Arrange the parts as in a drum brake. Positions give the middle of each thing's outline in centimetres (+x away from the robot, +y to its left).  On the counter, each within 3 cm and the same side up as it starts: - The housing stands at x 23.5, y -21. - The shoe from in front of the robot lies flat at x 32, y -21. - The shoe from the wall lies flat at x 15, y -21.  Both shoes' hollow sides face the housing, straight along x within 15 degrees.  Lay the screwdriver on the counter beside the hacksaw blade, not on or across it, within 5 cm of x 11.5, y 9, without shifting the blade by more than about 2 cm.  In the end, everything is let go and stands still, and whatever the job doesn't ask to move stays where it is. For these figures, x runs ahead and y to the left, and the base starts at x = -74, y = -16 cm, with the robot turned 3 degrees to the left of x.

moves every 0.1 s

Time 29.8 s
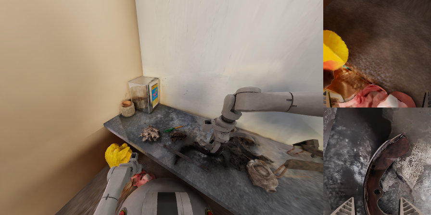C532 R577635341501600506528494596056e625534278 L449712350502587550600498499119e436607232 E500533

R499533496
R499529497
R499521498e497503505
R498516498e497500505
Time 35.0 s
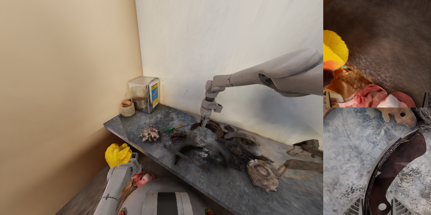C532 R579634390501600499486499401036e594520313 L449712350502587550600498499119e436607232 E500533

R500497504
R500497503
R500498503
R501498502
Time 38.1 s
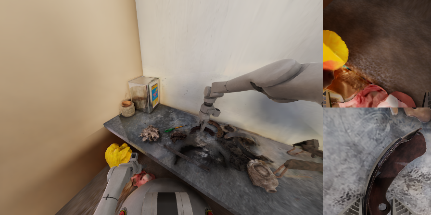C532 R579644390500600499490499400036e592525314 L449712350502587550600498499119e436607232 E500533

R500500500500500500521
R500500500500500500520
R500500500500500500505
hold
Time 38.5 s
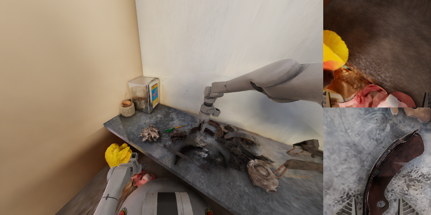C532 R579644390500600500490500400055e592524314 L449712350502587550600498499119e436607232 E500533

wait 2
R500486500
R500472500
R503456502501502500500
R506449502502504500500
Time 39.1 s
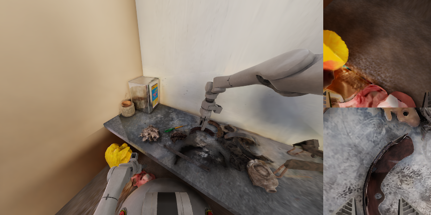C532 R580634389500600499489499401055e593518312 L449712350502587550600498499119e436607232 E500533

R515454500503512501500
R522462498504518501500e513466485
R535475496506527501500e518472482
R540481497508532500500
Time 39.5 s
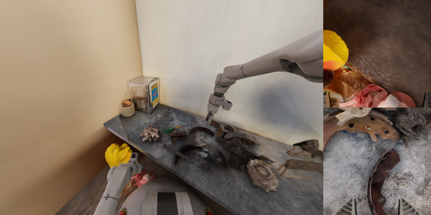C532 R589623388499600505461504408055e599507307 L449712350502587550600498499119e436607232 E500533

R547488492507536499500
R549491490506536499500
R549493490506536498500
R546493491507537498500
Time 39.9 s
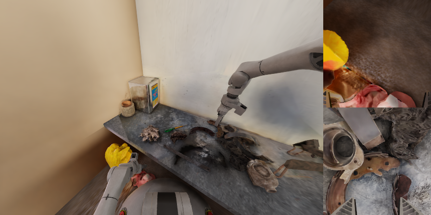C532 R608621384505599513421512440055e607506300 L449712350502587550600498499119e436607232 E500533

R543493490506534497500
R541494490504531497500
R531495493503522497500
R522499494501515498500
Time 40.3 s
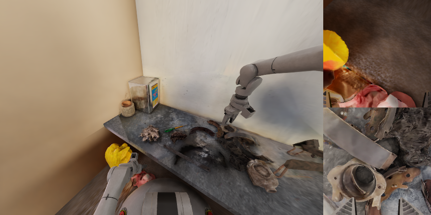C532 R622619381514598515405518474055e611509297 L449712350502587550600498499119e436607232 E500533

R509500497500508499500
R504500499
hold
hold
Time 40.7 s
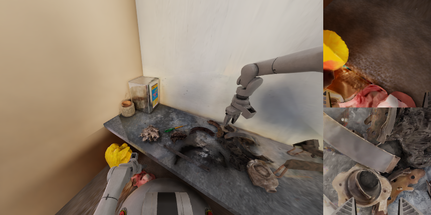C532 R624619381516598514404519479055e611510298 L449712350502587550600498499119e436607232 E500533

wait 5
R499510505
R499521509501501500500
R498533507
R499538504
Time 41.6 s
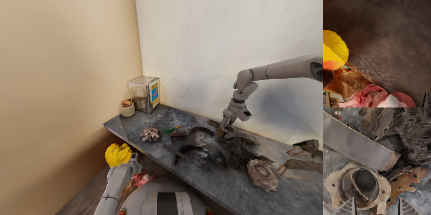C532 R623627383516598515404519480055e610514300 L449712350502587550600498499119e436607232 E500533

R499535501
R499530500
R500522500
R500516501
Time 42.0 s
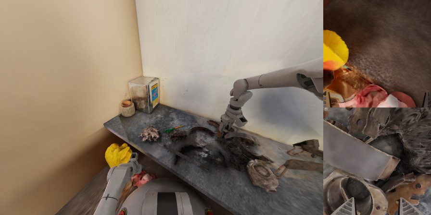C532 R623638383516598514404519480055e609520302 L449712350502587550600498499119e436607232 E500533

R500508501
R499503501
hold
hold
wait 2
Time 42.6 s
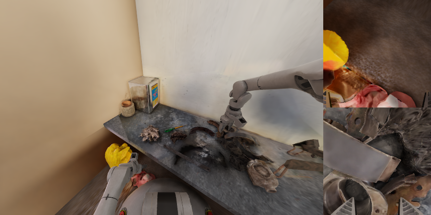C532 R623639383516598515404519480055e609521302 L449712350502587550600498499119e436607232 E500533

hold
hold
hold
R500500500500500500460
R500500500500500500460
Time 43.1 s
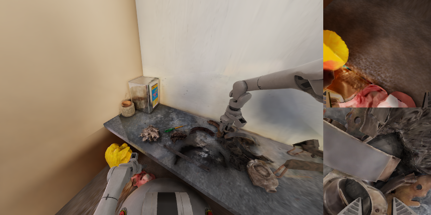C532 R623639383516598515404519480032e609521302 L449712350502587550600498499119e436607232 E500533

R500500500500500500463
R500500500500500500475
R500500500500500500475
R500500500500500500475
R502496505
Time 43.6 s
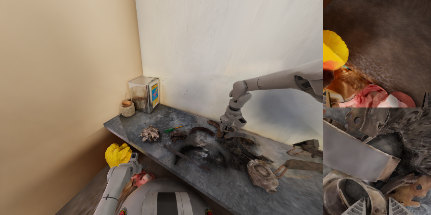C532 R623639384516598515404519480026e609521302 L449712350502587550600498499119e436607232 E500533

R504491510
R504479509
R504469506500500499477
R503456504500500499477
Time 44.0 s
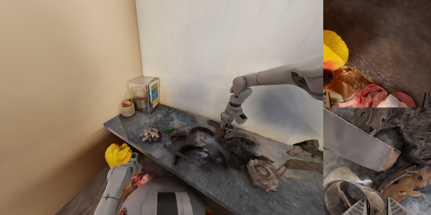C532 R623632386515598514404518479024e607518303 L449712350502587550600498499119e436607232 E500533

R504449504501500499477
R494455500501502499490
R484463496501503498490
R467476489502504498490
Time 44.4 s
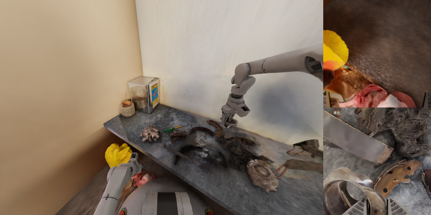C532 R618618384517598514403519483024e607510302 L449712350502587550600498499119e436607232 E500533

R456484485502505498490
R446492480502507497490e501477492
R442494481503507496490e495476496
R441495481503507495490
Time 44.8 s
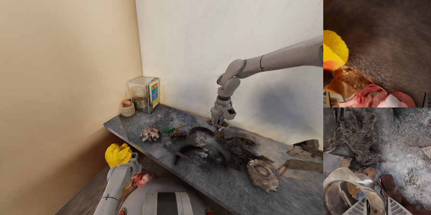C532 R598617376520597513403522492023e607504300 L449712350502587550600498499119e436607232 E500533

R439496482503507496490
R444499482502506496490
R447502483502506496490
R458509488502504497490
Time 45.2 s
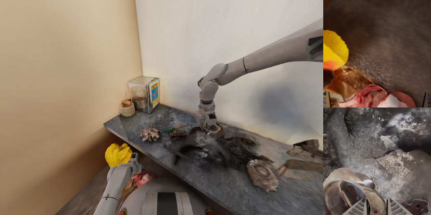C532 R571618367526596513403526503023e599498304 L449712350502587550600498499119e436607232 E500533

R468517490502503497490
R483519493501502498490
R491518497
R499510500
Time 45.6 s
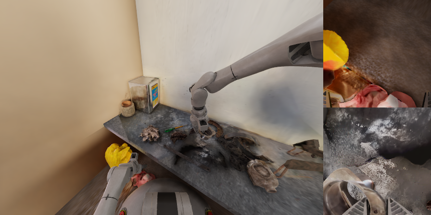C532 R565625364528595513404528506023e595500307 L449712350502587550600498499119e436607232 E500533

R500503502
R501499503
R501499503
R501499503
R501499503
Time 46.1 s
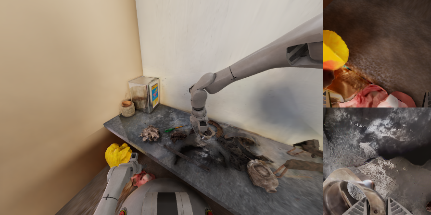C532 R565626364528595513404528506023e594500308 L449712350502587550600498499119e436607232 E500533

hold
hold
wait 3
R499508498500501499490
R498517496
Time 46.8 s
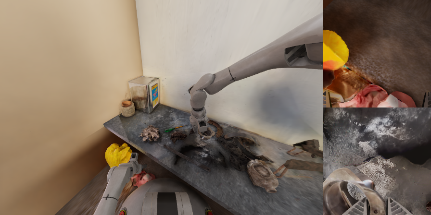C532 R564627365529595513404528506023e594501308 L449712350502587550600498499119e436607232 E500533

R499522496500502500490
R500522496
R501519497
R501516498
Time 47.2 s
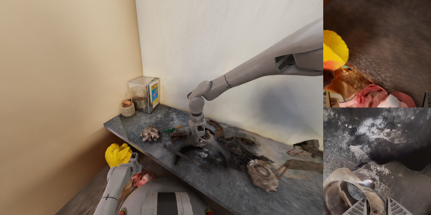C532 R563635364528595513404528507023e593505310 L449712350502587550600498499119e436607232 E500533

R501512499
R502510499
R502505499
R502502499
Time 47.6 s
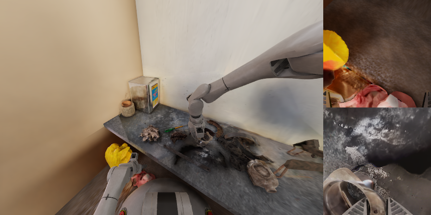C532 R563638364528595513404528507023e593507311 L449712350502587550600498499119e436607232 E500533

R502501500
R502501500
R502501500
hold
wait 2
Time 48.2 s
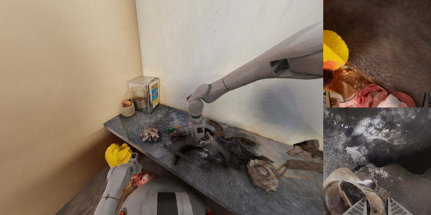C532 R564638364529595513404528508023e592507311 L449712350502587550600498499119e436607232 E500533

R500499500500500499534
R500499500500500499534
R500500499500500500529
R499500498499500500506
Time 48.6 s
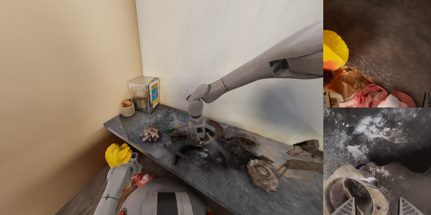C532 R564638364529595513405529508054e592507311 L449712350502587550600498499119e436607232 E500533

hold
hold
hold
R500486499
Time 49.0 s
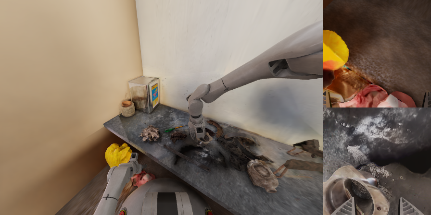C532 R564638363530595512405529508055e593506311 L449712350502587550600498499119e436607232 E500533

R500472500
R510462510502499503500
R521461516503499505500
R542471526504499507500
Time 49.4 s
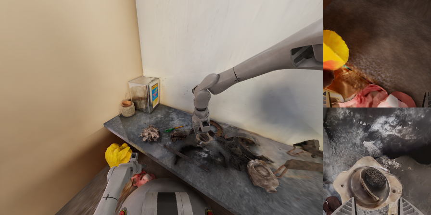C532 R568627365527596513404526506055e597501306 L449712350502587550600498499119e436607232 E500533

R556480534505498510500
R565490536505498511500
R566496535505498512500
R568501534504498512500e524531485
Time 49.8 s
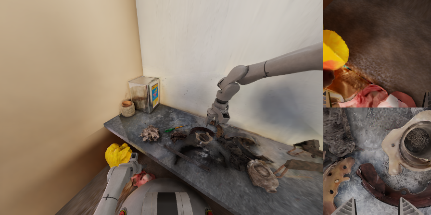C532 R594622383510597522400510501055e611506297 L449712350502587550600498499119e436607232 E500533

R569505530503498512500e514534495
R564508525502498511500
R556507522502498509500
R533504513501499506500
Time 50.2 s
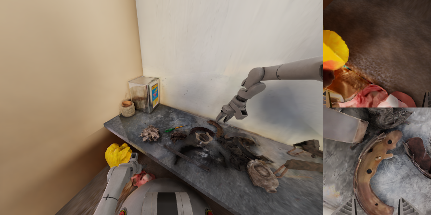C532 R616623393496596526400497498055e613516297 L449712350502587550600498499119e436607232 E500533

R520503508500500504500
R519503509501499503500
R515503505
R506502501
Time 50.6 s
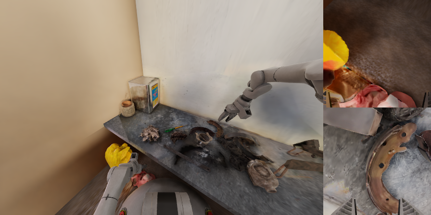C532 R623624396492596528400492497055e610521301 L449712350502587550600498499119e436607232 E500533

hold
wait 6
R501512503502501500500
R500524506505502501500
R498535503504501501500
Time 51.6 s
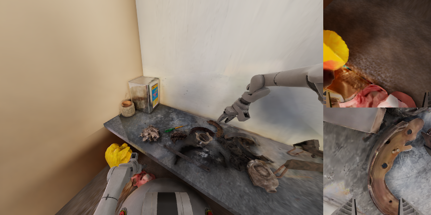C532 R623630397492595531400493497055e612524299 L449712350502587550600498499119e436607232 E500533

R499538501
R498535500
R498530499
R496522500
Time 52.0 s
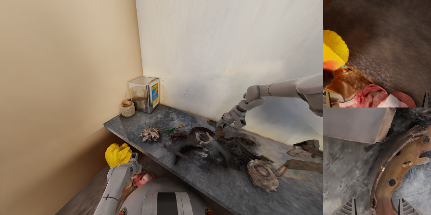C532 R624643397493595532400493497055e612530299 L449712350502587550600498499119e436607232 E500533

R496517500
R496508501
R496502501
R496499503
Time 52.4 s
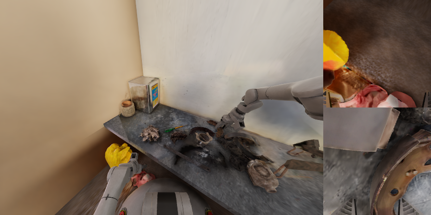C532 R624646397493595531400493497055e611532300 L449712350502587550600498499119e436607232 E500533

R497499503
R497499502
R497498502
R497498501
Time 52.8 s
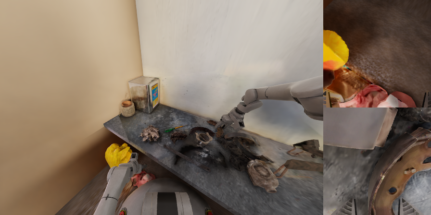C532 R623646397492595532400493497055e611533300 L449712350502587550600498499119e436607232 E500533

R499499501
hold
R501498501
hold
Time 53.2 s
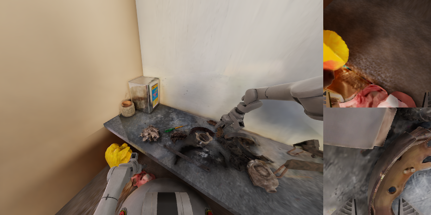C532 R623646397492595532400492497055e611533300 L449712350502587550600498499119e436607232 E500533

hold
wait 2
R500499500500501500460
R500499500500501500460
R501500500500500500463
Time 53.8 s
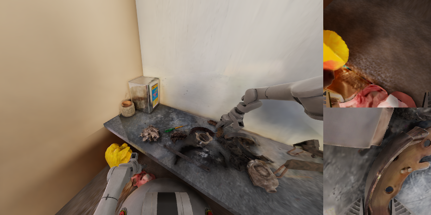C532 R623646398492594532400492498034e611533300 L449712350502587550600498499119e436607232 E500533

R501500500500500500467
R501500499500500500468
R500501499500500500468
R500488499
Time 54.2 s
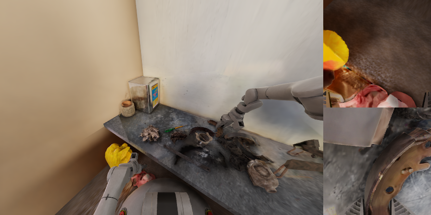C532 R622645397491594532400492498033e611532300 L449712350502587550600498499119e436607232 E500533

R501475499
R502458501
R502450500501501500490
R495455494501507500490
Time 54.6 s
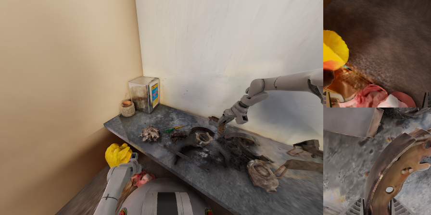C532 R622631396492595532400492500033e614524297 L449712350502587550600498499119e436607232 E500533

R491463488500511500490
R483476483500515501490
R484486484501514501490
R481491480501517501490
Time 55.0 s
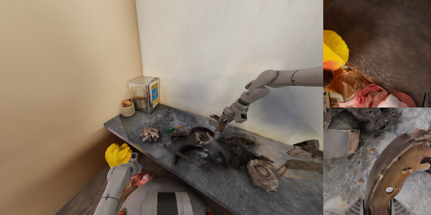C532 R616624389499595532402492520033e620518287 L449712350502587550600498499119e436607232 E500533

R486492485501514501490
R479496474500521502490
R471499463500530502490
R462499455500535503490e515515465
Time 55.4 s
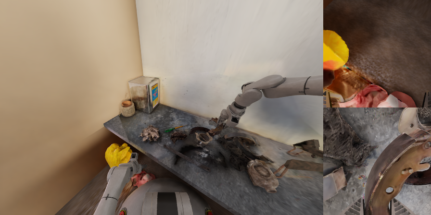C532 R607624376508595529414492551033e626520277 L449712350502587550600498499119e436607232 E500533

R462497457501535503490
R463499457501535502490
R462499456501536502490
R462501452500537502490
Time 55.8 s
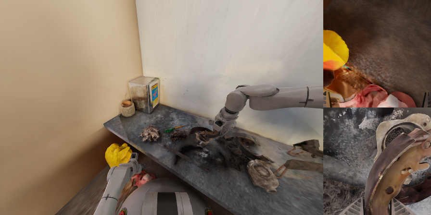C532 R593623361517595525446488583033e627522274 L449712350502587550600498499119e436607232 E500533

R460504446500539502490e484483537
R461506444499539501490e478487547
R464505445500539500490e472502554
R471511448499535499490e464490556
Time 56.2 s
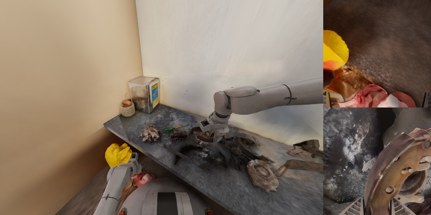C532 R579623347521596516486486598033e621519286 L449712350502587550600498499119e436607232 E500533

R477518448498530498490e455473556
R486517463499522497490e459472546
R492516472500518495490e464481539
R498509479501513494490e471486529
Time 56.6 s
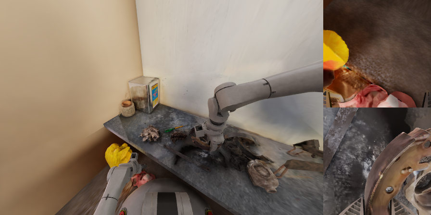C532 R573630337522597510505488599033e614515296 L449712350502587550600498499119e436607232 E500533

R501504486501508495490e479491520
R502502492500504496490e488496511
R502500501
R502500501
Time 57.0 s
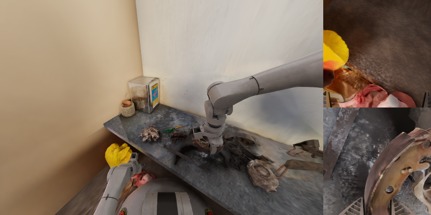C532 R573630335526596509510488599033e609513300 L449712350502587550600498499119e436607232 E500533

hold
hold
hold
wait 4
R501510502501499496490
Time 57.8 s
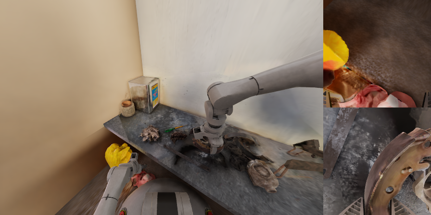C532 R574631335527596509510487599033e608513301 L449712350502587550600498499119e436607232 E500533

R502521503502497491490
R501526502502497492490e471506524
R500525501501497495490e477504517
R498520502
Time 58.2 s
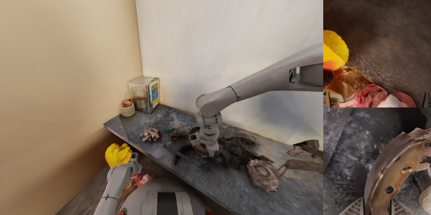C532 R574640336535593513506484599033e600515309 L449712350502587550600498499119e436607232 E500533

R498518501
R500514499e490495505
R500511499e488488505
R497502504
